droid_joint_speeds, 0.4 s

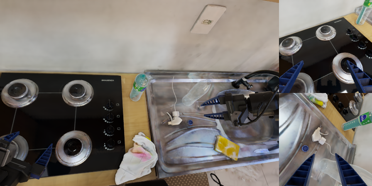R joints 95 -122 -71 -104 19 -40 -68, 343 -244 131, 15 68 -72, 70 44 57, 49. L joints 31 24 54 -125 -87 -76 -35, 253 406 151, 76 -32 -56, -41 -91 -3, 102. Camera 153 198 711, 42 -23 -88, -11 -97 21

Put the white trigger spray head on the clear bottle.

[-0.83, -0.74, 0.45, -0.30, 1.85, 0.22, 1.07, 0.53, 0.00, 0.00, 0.00, 0.00, 0.00, 0.00, 0.00, 0.00]
